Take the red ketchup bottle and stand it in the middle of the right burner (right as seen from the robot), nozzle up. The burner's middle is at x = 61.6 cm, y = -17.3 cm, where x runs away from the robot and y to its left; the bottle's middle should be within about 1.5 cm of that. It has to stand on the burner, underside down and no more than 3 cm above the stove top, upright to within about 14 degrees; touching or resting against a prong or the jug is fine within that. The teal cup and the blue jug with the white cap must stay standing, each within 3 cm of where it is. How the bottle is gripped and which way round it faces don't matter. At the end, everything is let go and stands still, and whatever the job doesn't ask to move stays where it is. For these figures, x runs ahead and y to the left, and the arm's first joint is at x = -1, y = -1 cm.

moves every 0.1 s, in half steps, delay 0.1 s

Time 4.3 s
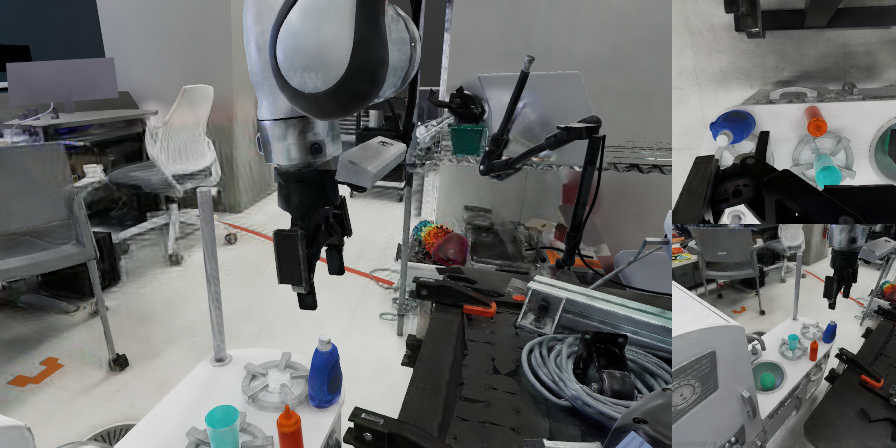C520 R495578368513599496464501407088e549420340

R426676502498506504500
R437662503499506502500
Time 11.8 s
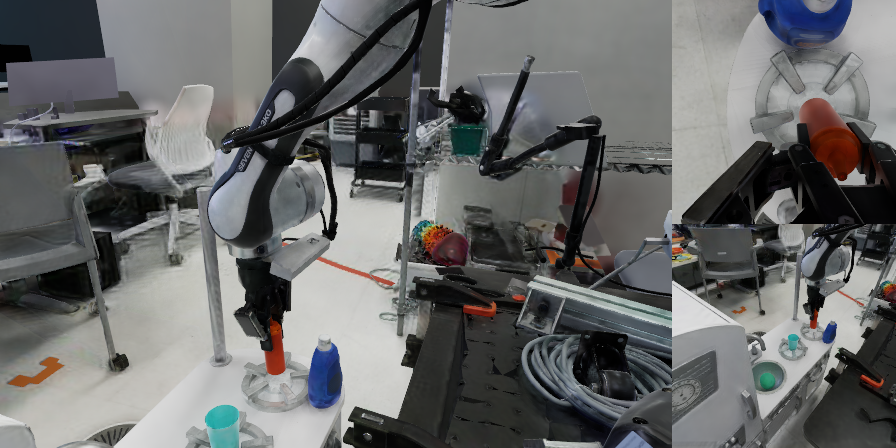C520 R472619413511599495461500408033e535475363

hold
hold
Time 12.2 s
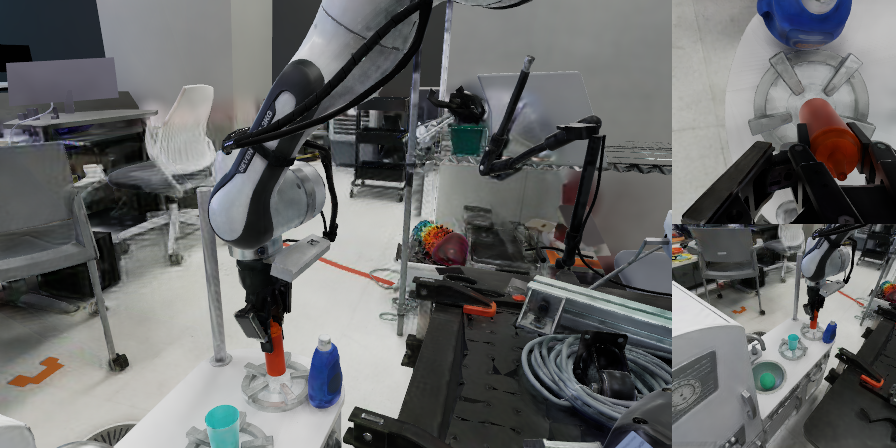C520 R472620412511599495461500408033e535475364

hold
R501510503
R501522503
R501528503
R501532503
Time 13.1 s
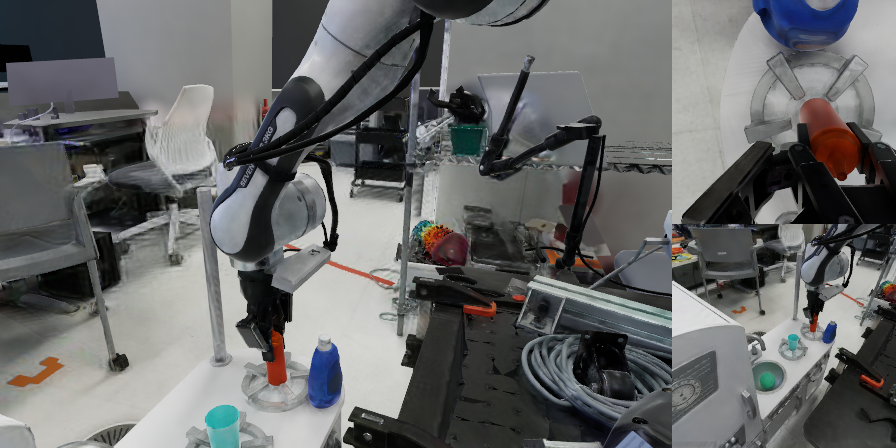C520 R473625412512599495461500408033e535480364

R497504505
R497502505
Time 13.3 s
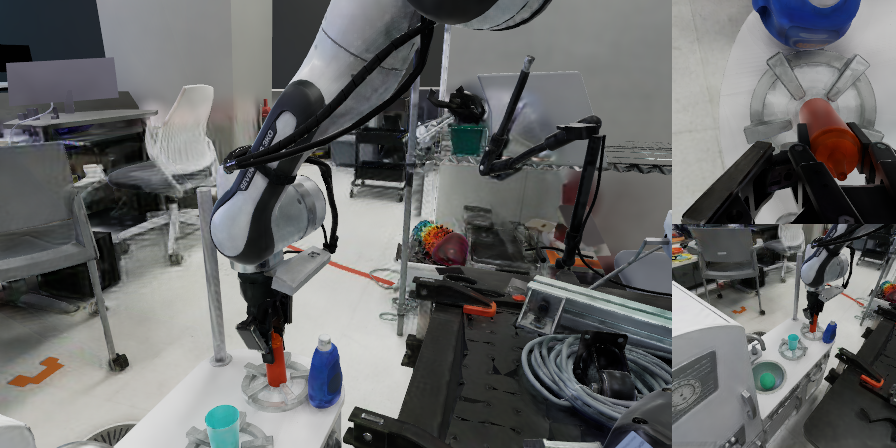C520 R473625412512599495461500408033e535480364

R498500504
hold
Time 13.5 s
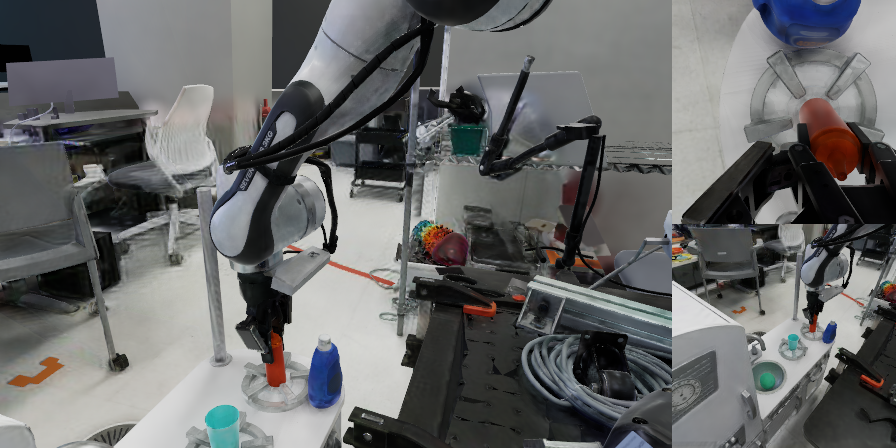C520 R472625412511599495461500408033e535481364

hold
hold
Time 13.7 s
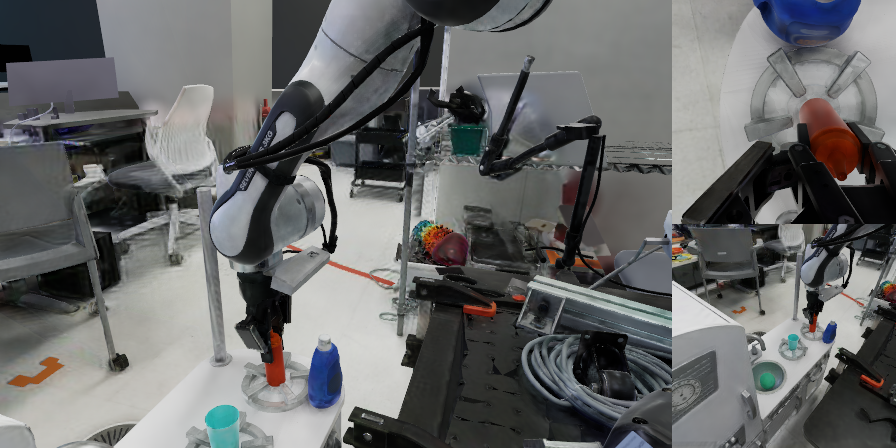C520 R472625412511599495461500408033e535481364

hold
R501502503500500500520
R501500503500500500520
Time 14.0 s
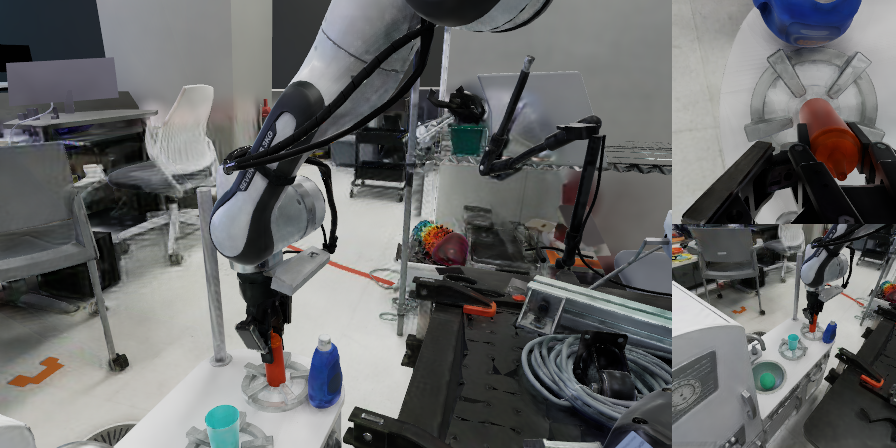C520 R472625412511599495461500408036e535481364

R501500503500500500520
R502500501500500500513
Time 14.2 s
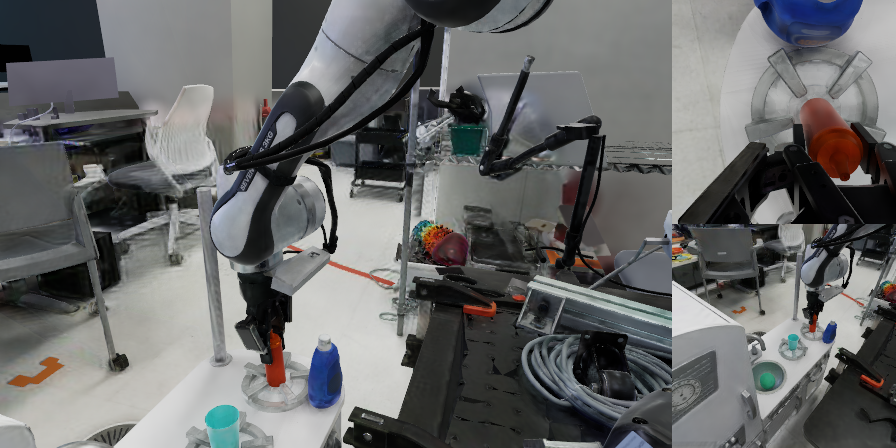C520 R472625413511599495461500408048e535481364

hold
hold
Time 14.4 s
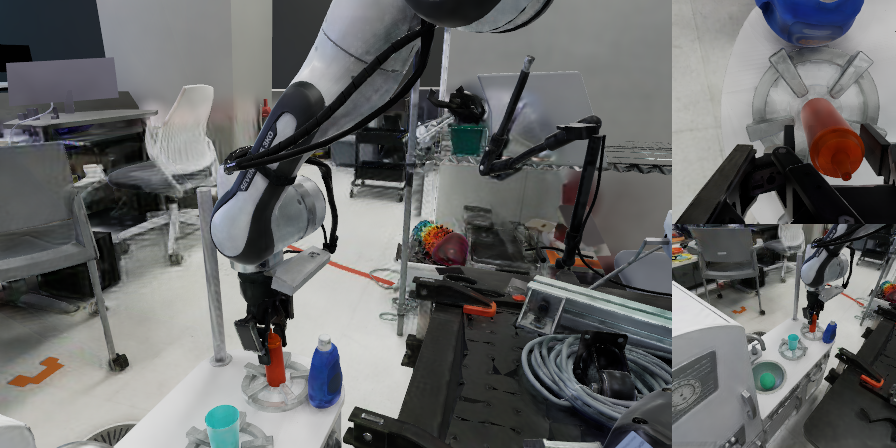C520 R472626413511599495461500408053e535481364

hold
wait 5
R501486498500500500535
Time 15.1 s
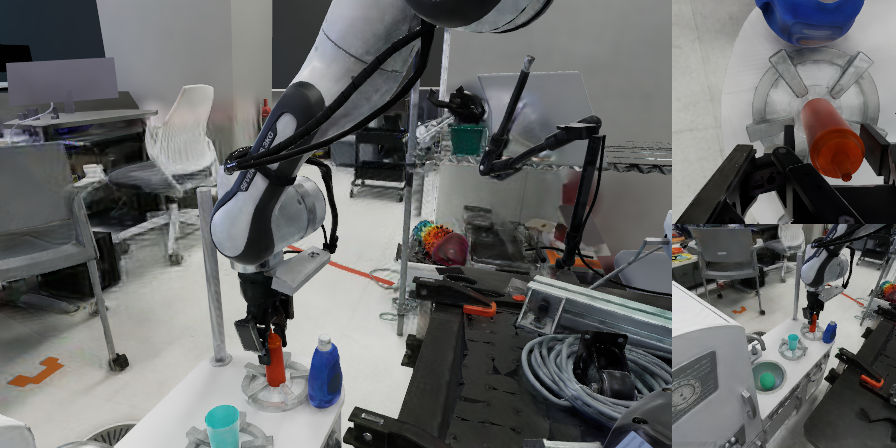C520 R472626413511599495461500408053e535481364

R501470498500500500535
R501432498500500500532
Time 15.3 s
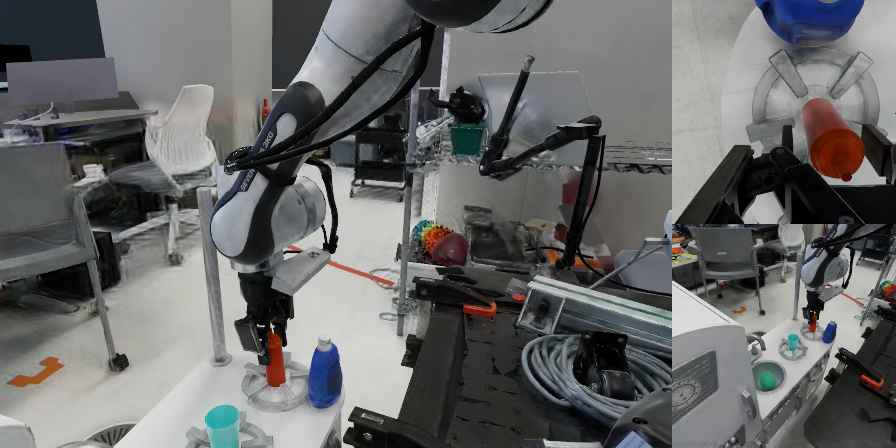C520 R472625413511599495461500408064e535481364

R501396498500500500523
R505366494500500500514
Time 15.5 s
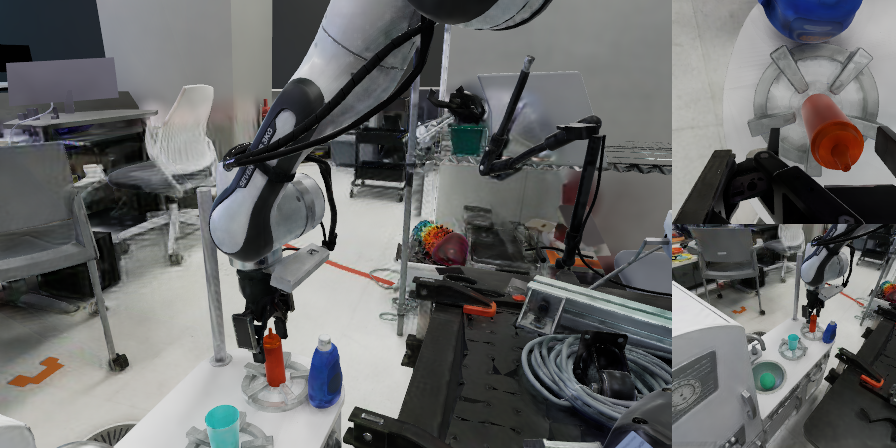C520 R471622414510599496461500408082e535478364

R515350487499500497505
R523368480
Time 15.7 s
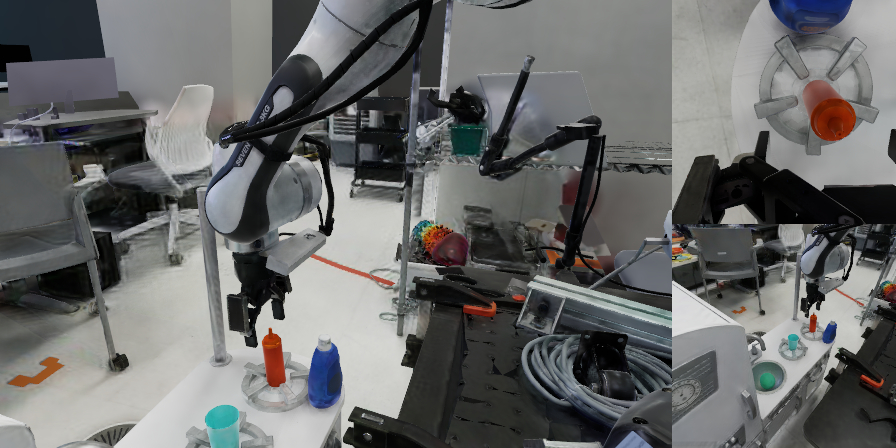C520 R469613415509600497461501408088e536471364

R527394475496500494500
R530432474495500496500
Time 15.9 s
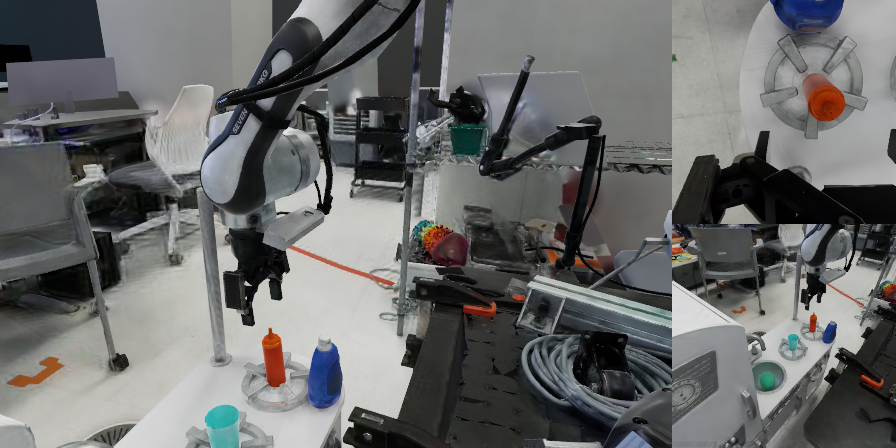C520 R469603416510599497461501408088e537463363

R527464475
R524482478
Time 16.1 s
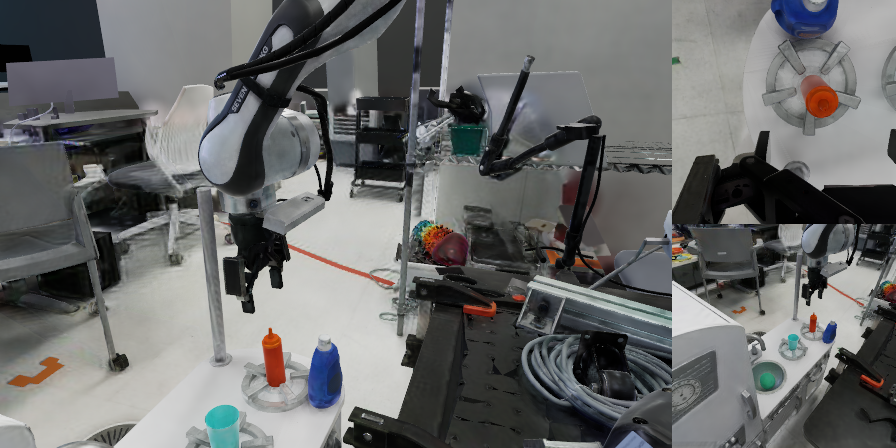C520 R470601415510599496461500408088e537460363

R520488481
R515488483
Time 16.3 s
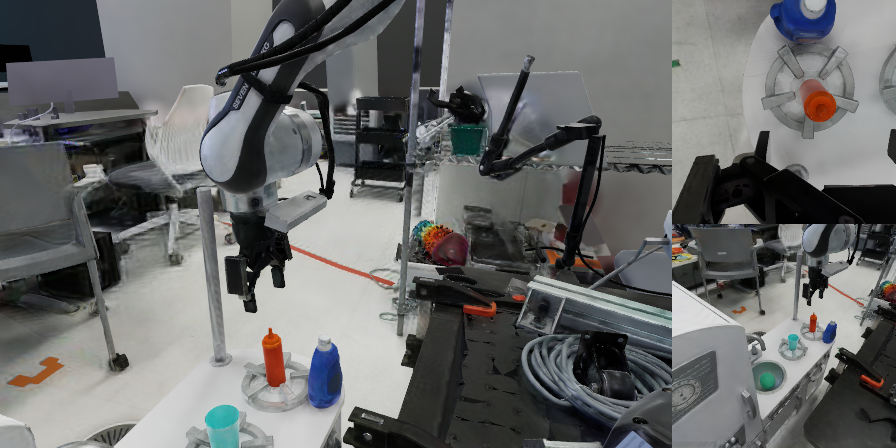C520 R471601414511599496461500408088e537460363

R511486485
R508484488
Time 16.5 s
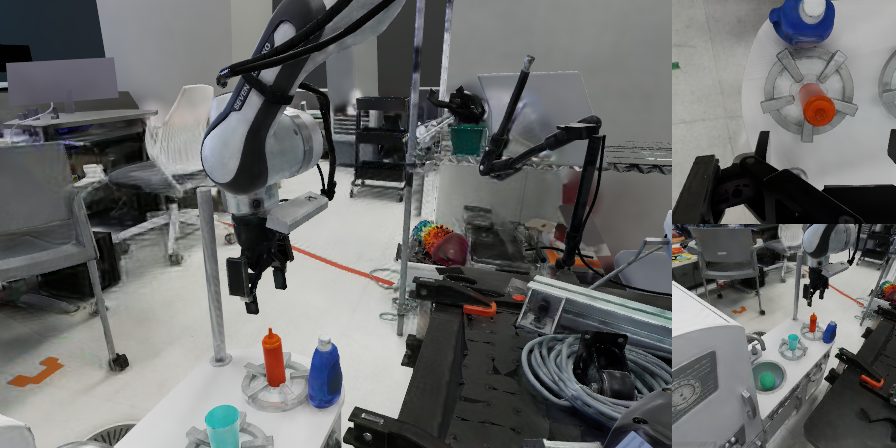C520 R472601414511599495461500408088e537459363

R504486491
R503492495
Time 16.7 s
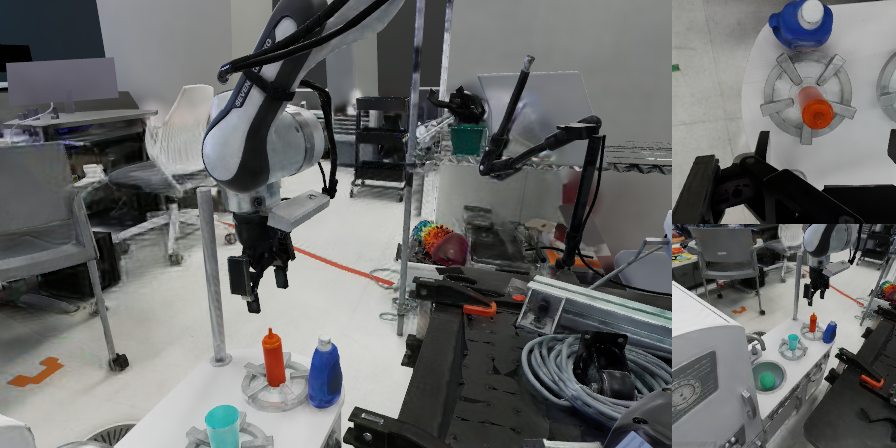C520 R472600413511599495461500408088e537458362

R500498496
hold
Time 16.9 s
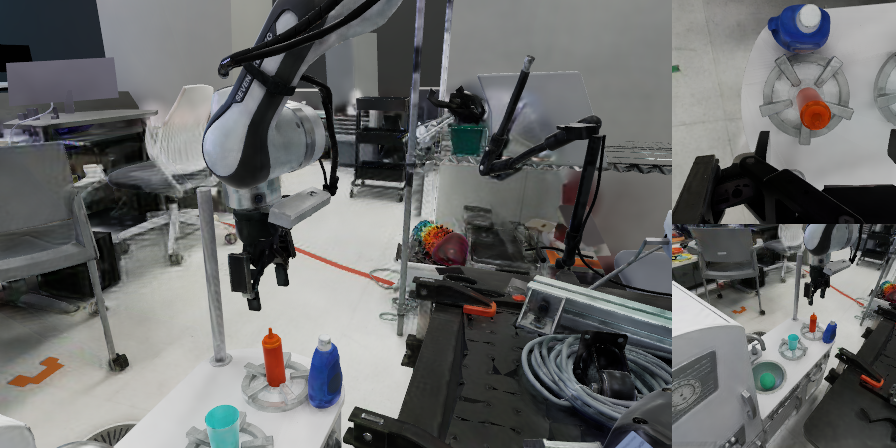C520 R473599413512599495461500408088e538457362

R497506501
R496506503
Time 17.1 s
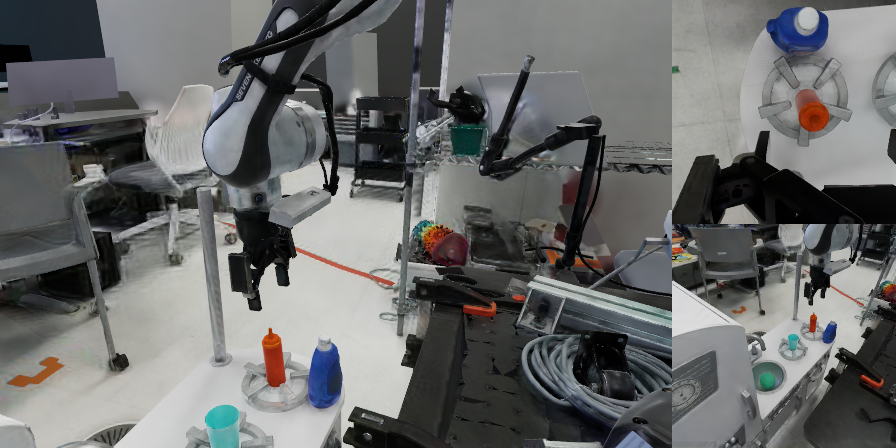C520 R473599412512599495461500408088e538456362

R496504505
R496504505
R496504505
R496504505
R496504505
R495504502
R495504502
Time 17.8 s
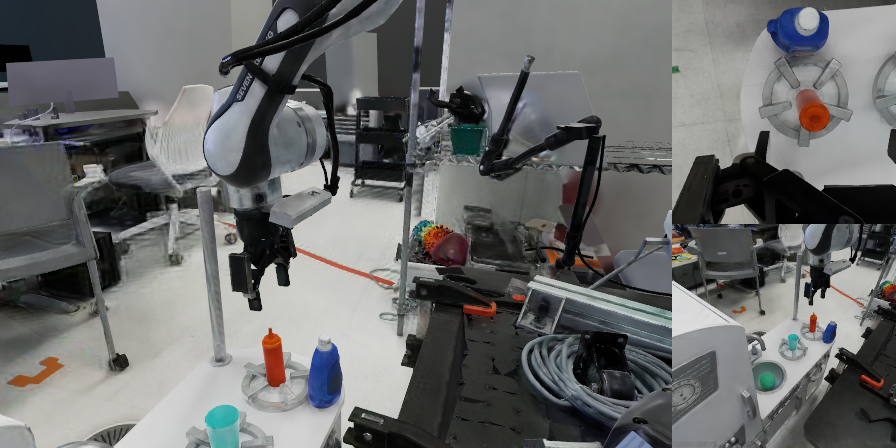C520 R473599412511599495461500408088e538456362

R496504500
R497504501
R497504501
R499504502
R497502501
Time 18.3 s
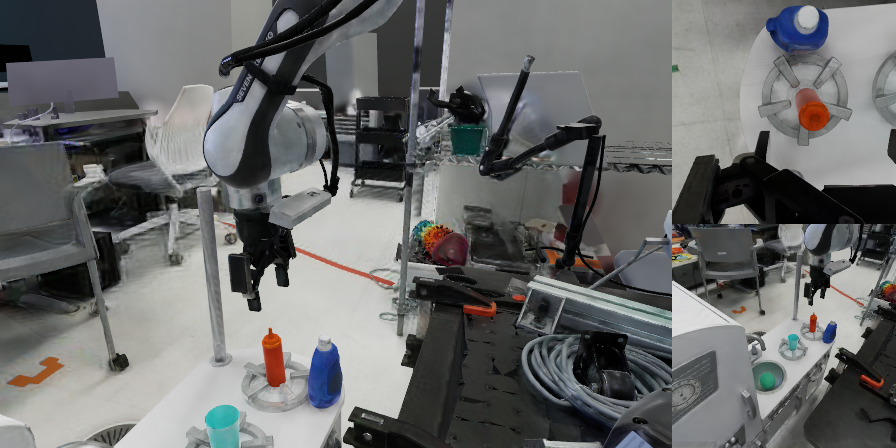C520 R473599412511599495461500408088e538456362

R496502503
hold
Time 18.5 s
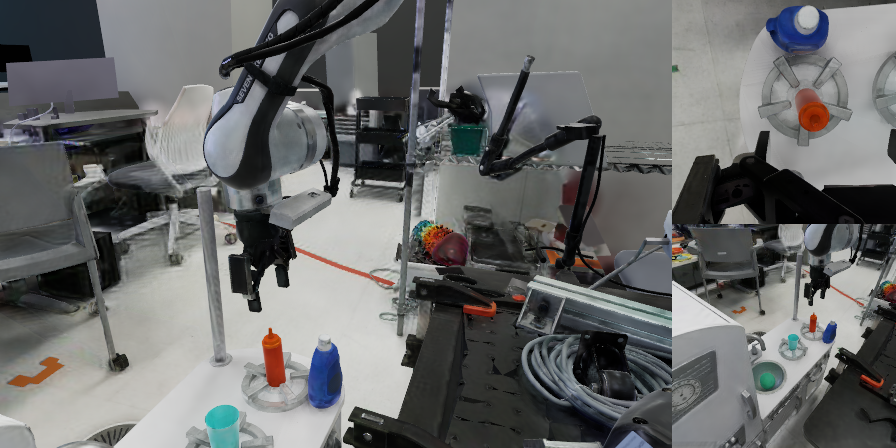C520 R473599412511599495461500408088e538457362

hold
hold
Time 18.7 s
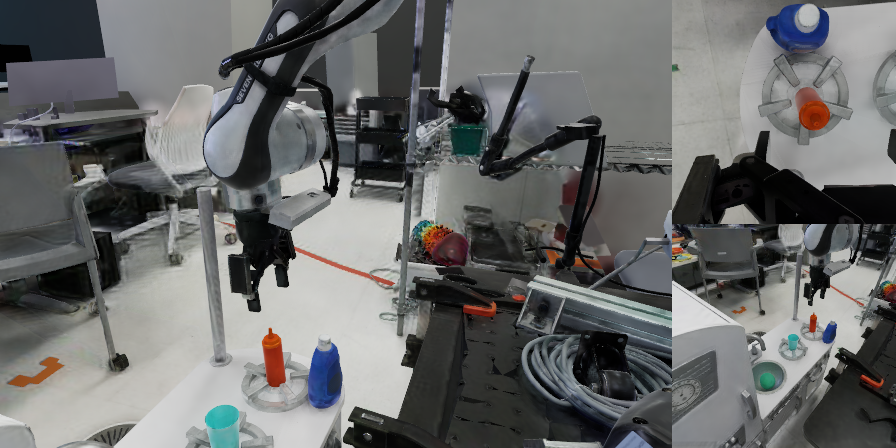C520 R472599413511599495461500408088e538457362

hold
hold
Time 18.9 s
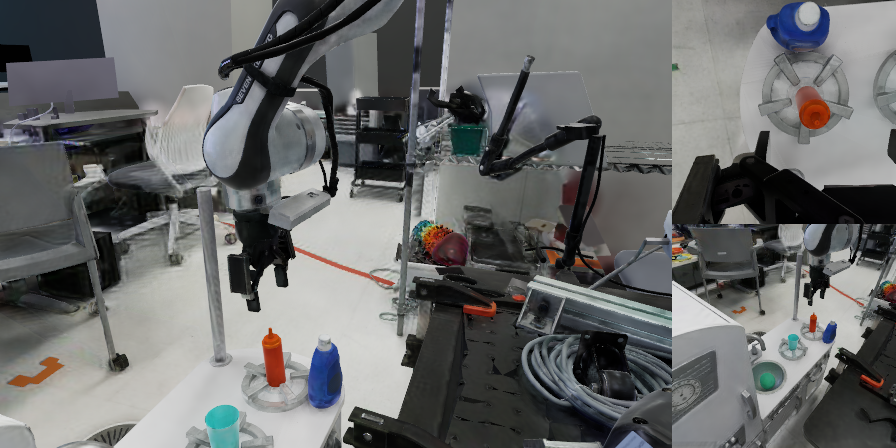C520 R472599413511599495461500408088e538457362

hold
hold
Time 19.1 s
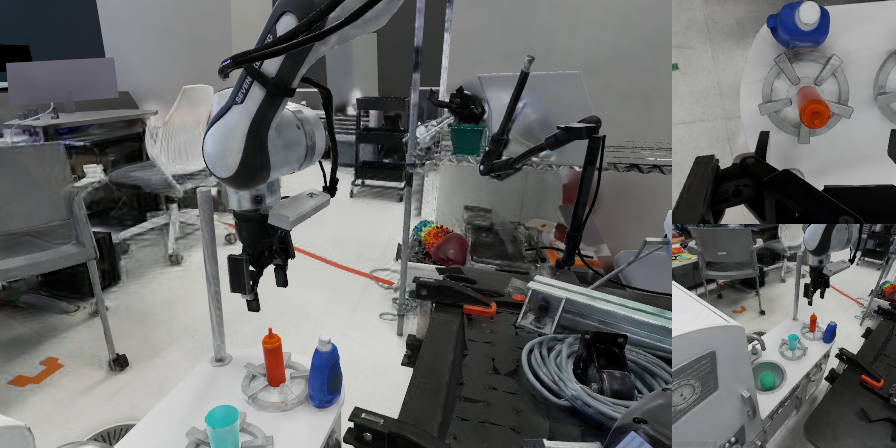C520 R472599413511599495461500408088e538457362

hold
hold
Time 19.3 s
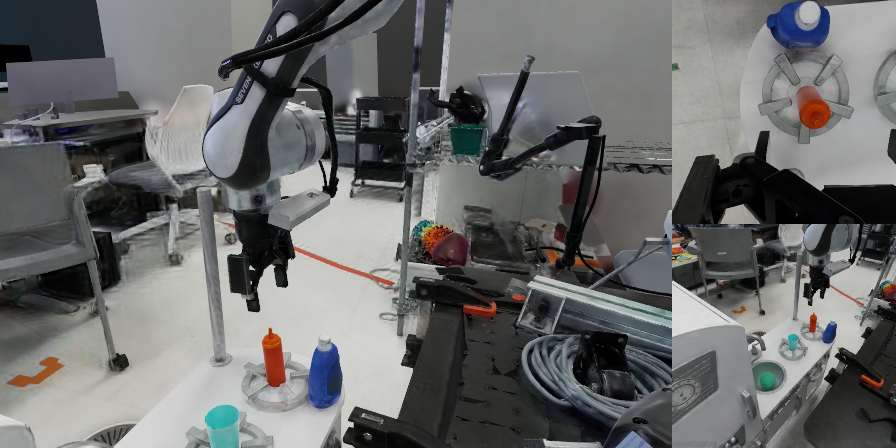C520 R472599413511599495461500408088e538457362

hold
hold
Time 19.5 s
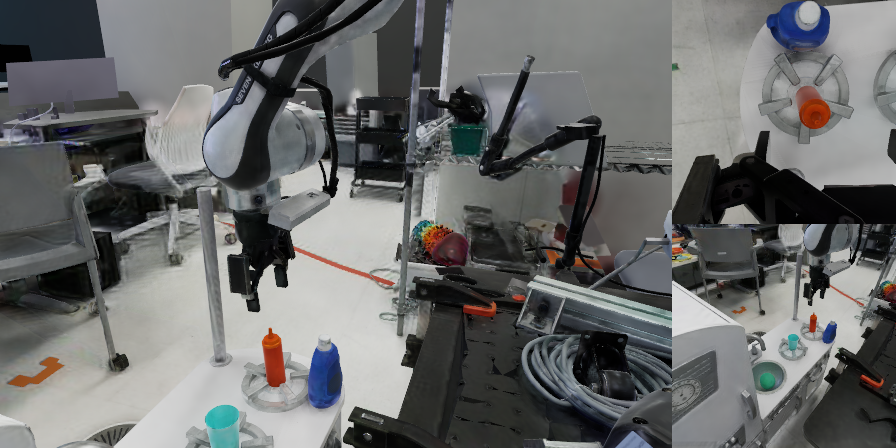C520 R472599413511599495461500408088e538457362

hold
hold
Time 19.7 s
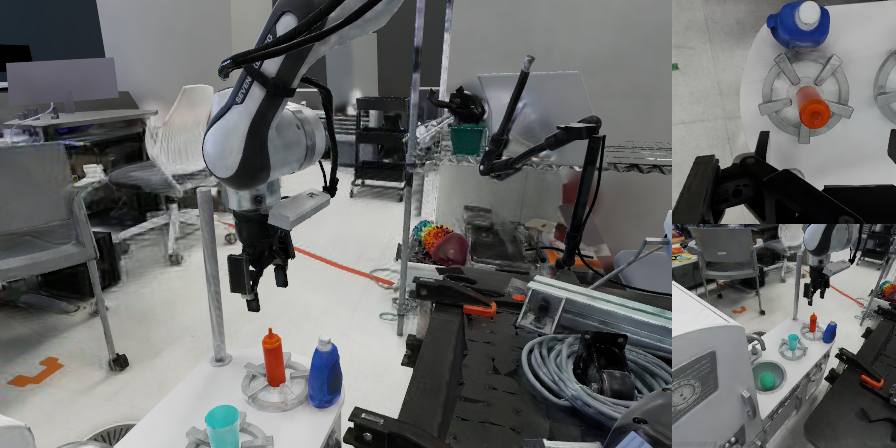C520 R472599413511599495461500408088e538457362

hold
hold
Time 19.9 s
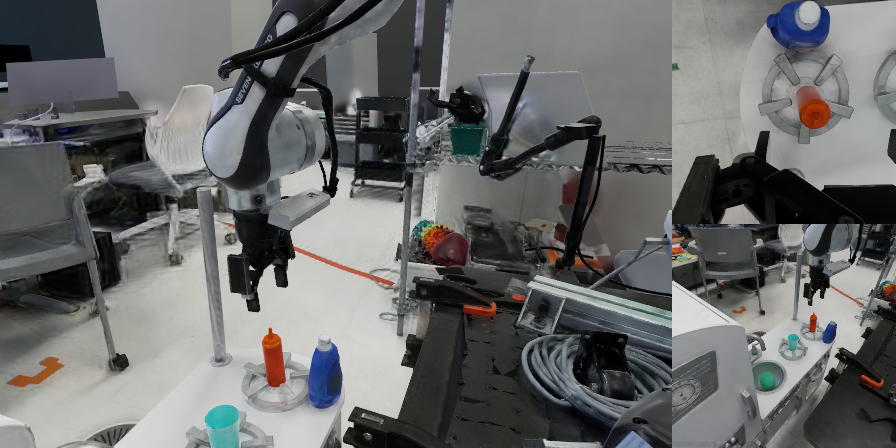C520 R472599413511599495461500408088e538457362

hold
hold
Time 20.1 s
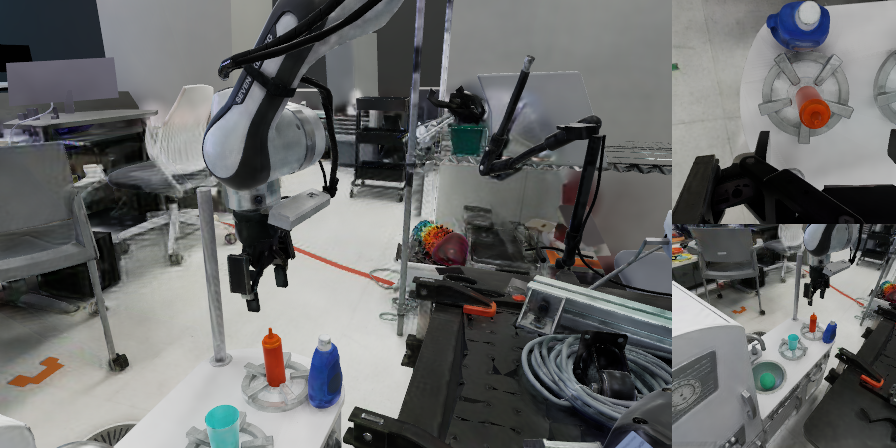C520 R472599413511599495461500408088e538457362

done
